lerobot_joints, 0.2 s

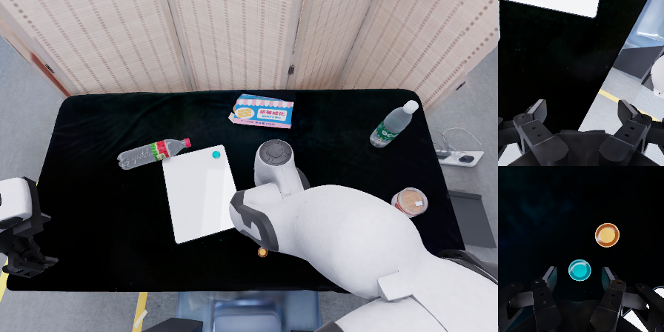R joints 25 26 -2 -129 1 155 95, 495 -39 23, 0 -1 -100, -88 47 0, 56. L joints 18 -41 10 -153 7 111 37, 284 409 308, -3 -2 -100, -86 -51 3, 85. Camera 245 -6 859, 39 4 -92, 8 -100 -1
{"right_j1.pos": 25.2, "right_j2.pos": 26.5, "right_j3.pos": -1.9, "right_j4.pos": -128.8, "right_j5.pos": 1.2, "right_j6.pos": 154.8, "right_j7.pos": 95.1, "right_grip.pos": 66, "left_j1.pos": 17.9, "left_j2.pos": -40.6, "left_j3.pos": 10.3, "left_j4.pos": -152.9, "left_j5.pos": 6.9, "left_j6.pos": 111.0, "left_j7.pos": 37.4, "left_grip.pos": 100}

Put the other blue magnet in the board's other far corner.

{"right_j1.pos": 25.2, "right_j2.pos": 26.6, "right_j3.pos": -2.0, "right_j4.pos": -128.9, "right_j5.pos": 2.0, "right_j6.pos": 155.2, "right_j7.pos": 94.1, "right_grip.pos": 66, "left_j1.pos": 17.9, "left_j2.pos": -40.6, "left_j3.pos": 10.3, "left_j4.pos": -152.9, "left_j5.pos": 6.9, "left_j6.pos": 111.0, "left_j7.pos": 37.4, "left_grip.pos": 100}
